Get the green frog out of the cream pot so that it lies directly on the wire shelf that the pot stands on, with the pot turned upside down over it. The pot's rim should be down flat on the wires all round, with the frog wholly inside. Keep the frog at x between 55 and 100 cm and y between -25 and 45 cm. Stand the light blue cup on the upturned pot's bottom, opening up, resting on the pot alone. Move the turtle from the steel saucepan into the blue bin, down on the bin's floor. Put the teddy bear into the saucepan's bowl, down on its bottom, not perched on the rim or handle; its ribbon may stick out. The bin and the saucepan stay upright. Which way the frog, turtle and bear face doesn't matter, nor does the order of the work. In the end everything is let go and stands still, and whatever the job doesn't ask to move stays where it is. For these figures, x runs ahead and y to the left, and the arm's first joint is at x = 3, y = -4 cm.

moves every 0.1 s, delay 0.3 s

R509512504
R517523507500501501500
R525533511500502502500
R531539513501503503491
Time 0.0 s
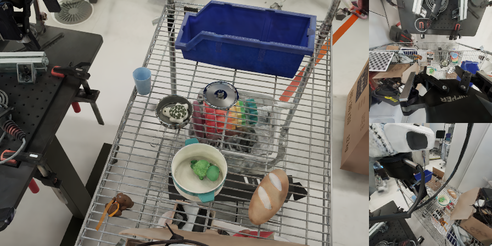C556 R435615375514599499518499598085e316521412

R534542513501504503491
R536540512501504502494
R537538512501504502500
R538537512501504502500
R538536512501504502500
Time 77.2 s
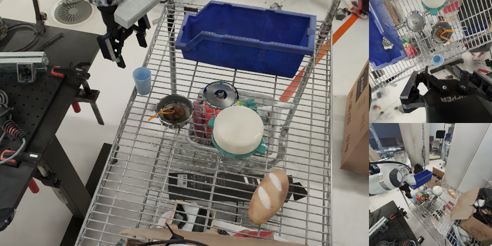C556 R461680422518598487443500418078e376532405

R508526496
R509527496
R510531496
R510530499
R510527500
R509523500
R508517501
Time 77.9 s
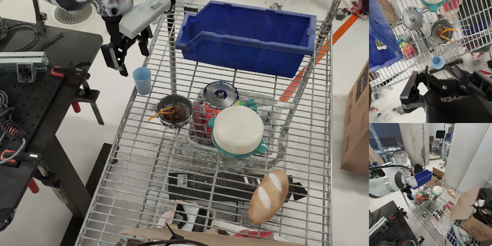C556 R462687420516598486443498418078e382536404

R508513501
R507511501
R506510501
R505510501
R505510501
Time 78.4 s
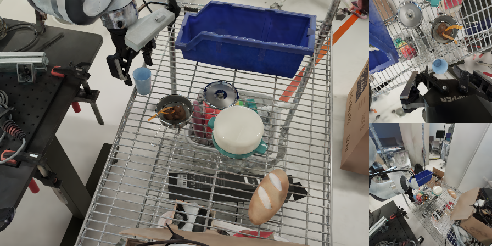C556 R463694419516598486443498418078e388541404

R505510501
R504507501
R504505502
R503502502
R503500502
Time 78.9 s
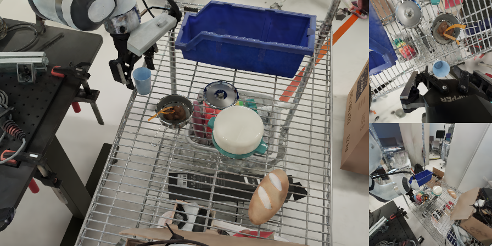C556 R464698419516598486443498418078e390544404

R502500502
R502500502
hold
hold
hold
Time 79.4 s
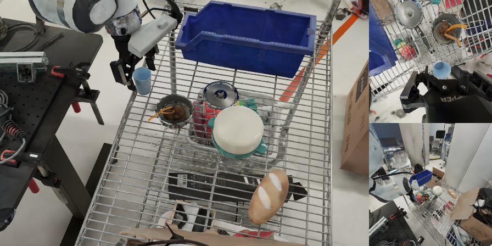C556 R465699419517598486443498418078e391544405

hold
R499499500500500500460
R499499500500500500460
R499499500500500500460
R499499500500500500460
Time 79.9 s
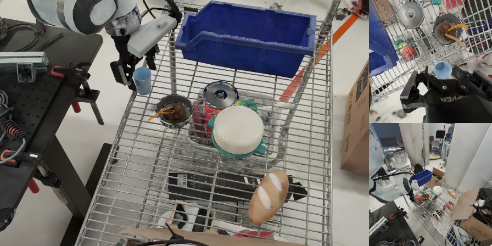C556 R465699419518597487443500418076e391545405

R499499499500500500460
R499500499500500500460
R499500499500500500460
R499500499500500500460
hold
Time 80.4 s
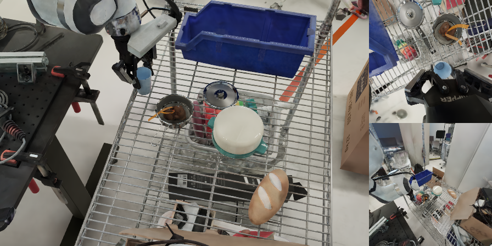C556 R466699419518597487443500418048e391545405

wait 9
R499492500
R499485500
R507465494
R517447489
R527448480
R532456474
R536469473
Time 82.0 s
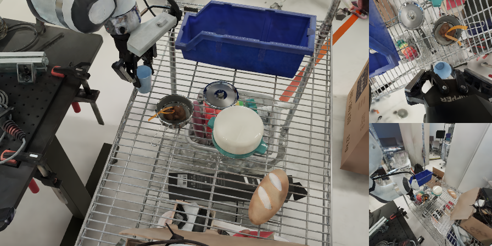C556 R467696419519597488443501418048e390543404

R530483480499499503490
R533489482500498503490
R537492483501498503490
R543493481501499503490
R538495485502499503490
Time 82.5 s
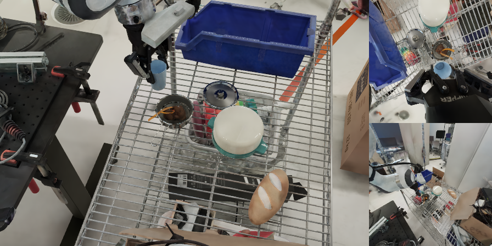C556 R477682410520597486442501418048e384539399

R540495485502499503490
R542495484502499503490
R546494482502499502490
R539495486502499502490
R540495486503499502490
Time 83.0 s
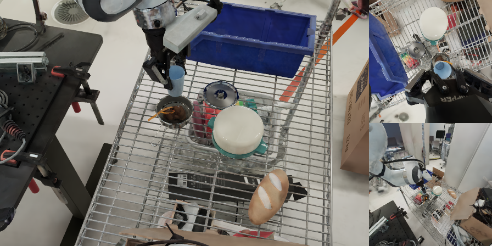C556 R489678402520597485442500418048e387542395

R541495485503499503490
R545493482503499503490
R539494486503499503490
R541495486503499503490
R542496485504499503490
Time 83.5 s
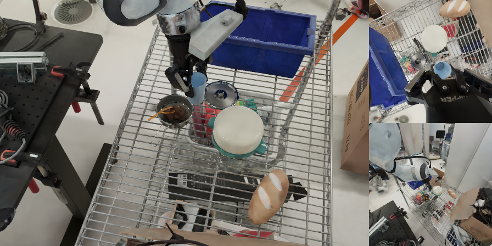C556 R501675393520597484442499418048e391548391

R546496483504499503490
R540497486504499502490
R534508490505499502490
R528516494505499502490
R523521497505498503490
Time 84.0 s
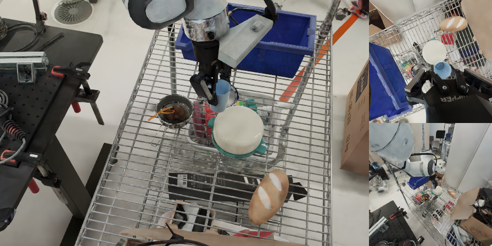C556 R514672385520597483442498418048e396555388

R521520498505498503490
R519516499504499503490
R517512500504499502490
R513507503503499502490
R510506505503499502490
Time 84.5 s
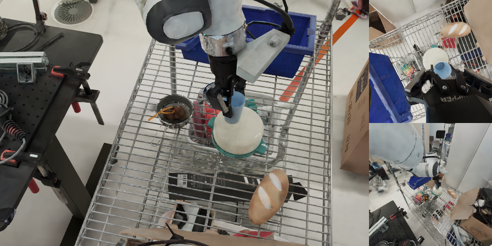C556 R522677381520597484443498418048e401563386

R508506506503499502490
R506508506503499502490
R506507505503499502490
R506506505502499502490
R506505504502498502490
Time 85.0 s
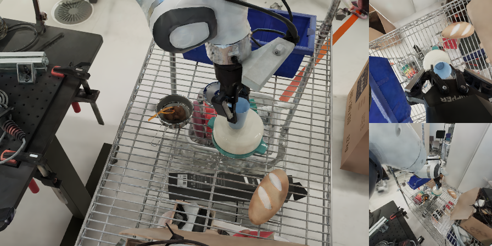C556 R524681380520597485442499418048e403568386

R506503504502498502490
R506501504
R506501504
R506501504
R505501504502499502528
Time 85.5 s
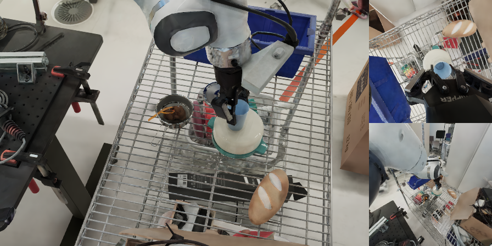C556 R524683380519597485442499418048e404569386

R505501504502499501528
R503501504502500501528
R502500503502500501520
R500499502501500501512
R500499501
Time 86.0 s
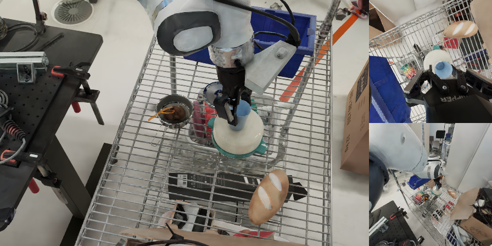C556 R525683381519597486443499418060e404571386

hold
hold
hold
hold
hold
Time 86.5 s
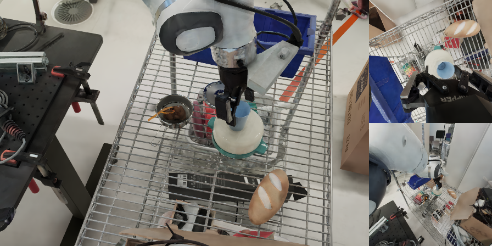C556 R526683381518598487443500417076e404571386

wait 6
R495480502
R491461504
R485443506
R477431507
R469428506500500500508
R463430504500500501508
R466452501500500501506
R472473499
R479491498
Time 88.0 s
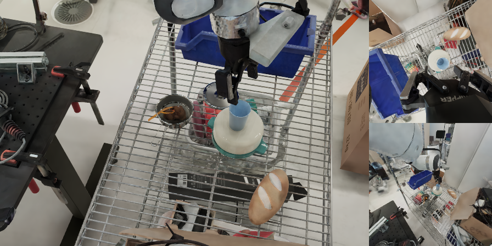C556 R525664384519597488443501418082e400561387

R485500499
R489502499
R493499499
R497495499
R501494500
